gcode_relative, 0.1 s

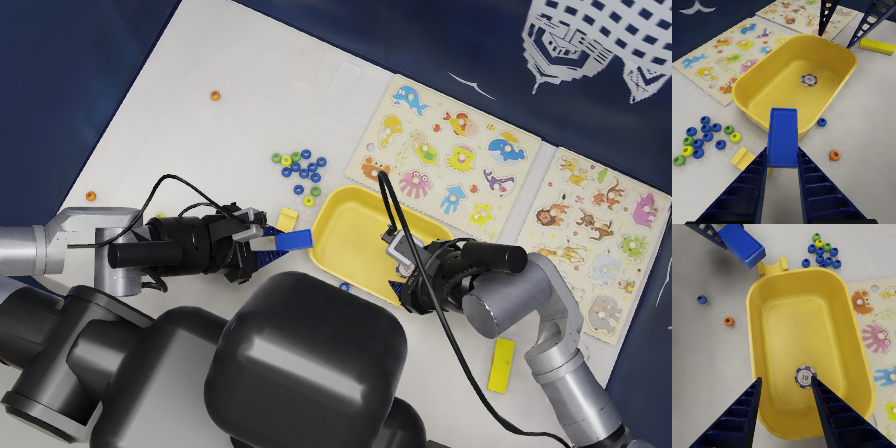R 306 -62 129, 7 58 -81, 99 -16 -3, 51. L 270 133 123, 48 -66 -57, -81 -59 -1, 30. Camera 36 -67 1397, 23 10 -97, 40 -92 0

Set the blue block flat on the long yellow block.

T1 G91 G1 X-6.1 Y1.2 Z7.1 A1.5 B-0.3 C1.0 S51.8
T2 G91 G1 X-0.7 Y-13.4 Z7.3 A0.0 B-0.5 C-3.9 S18.4
